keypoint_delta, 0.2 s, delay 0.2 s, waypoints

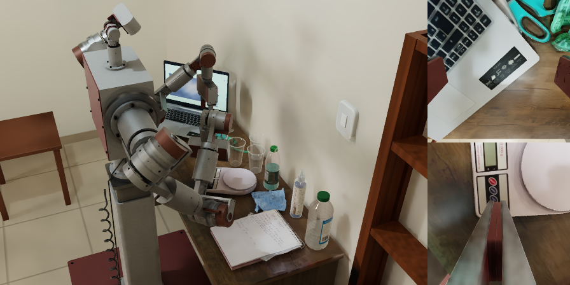R -9 1200 1587, 8 95 32, 98 -1 -20, 0. L -33 1195 2011, -1 100 -1, 38 0 -93, 84. Camera 1335, 0 56 83, 100 0 0

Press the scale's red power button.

R488533528497499499497499501 L500500500
